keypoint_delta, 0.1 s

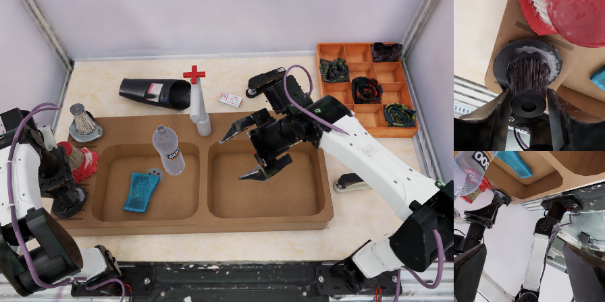R -15 718 390, -62 78 10, 45 45 -77, 86. L -453 828 369, -16 97 18, 91 7 42, 38. Camera 964, -4 87 49, 100 5 0

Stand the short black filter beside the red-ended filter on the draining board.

R500500500498498503502502497 L500502499469497482538503514
